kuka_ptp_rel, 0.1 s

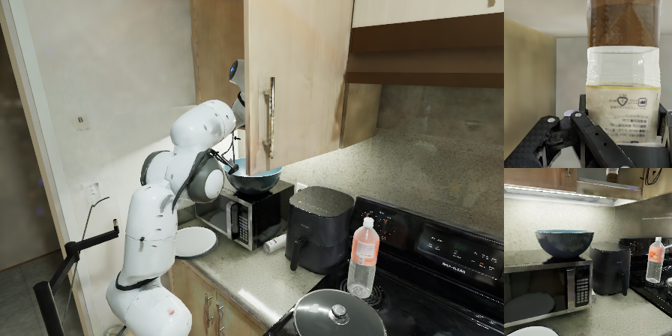R joints 3 11 6 -65 -49 139 48, 775 34 763, 90 -35 -26, 36 93 -3, 57. Camera -232 -530 858, 71 61 -33, 65 -76 0

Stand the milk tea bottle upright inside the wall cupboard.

PTP_REL {A1 0.00, A2 -0.03, A3 -0.02, A4 -0.05, A5 0.00, A6 0.02, A7 0.01}
GRIP(17.0)
